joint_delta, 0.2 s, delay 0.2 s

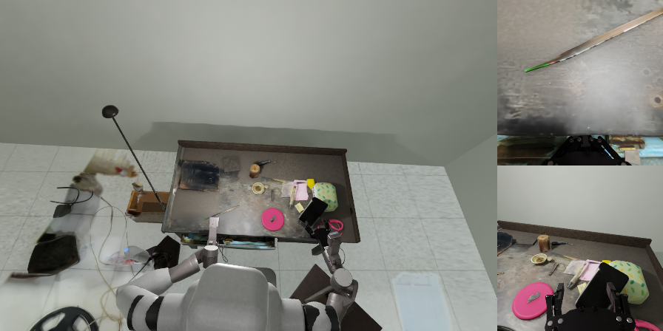R joints -41 13 32 -121 18 8 34, 366 -340 186, 94 26 -25, 26 -96 0, 70. L joints -7 35 62 -109 -76 21 66, 319 128 -45, 50 -1 -86, 0 -100 1, 0. Camera 56 -24 1249, 48 0 -88, 5 -100 2

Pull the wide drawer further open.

L502497498510503503493500
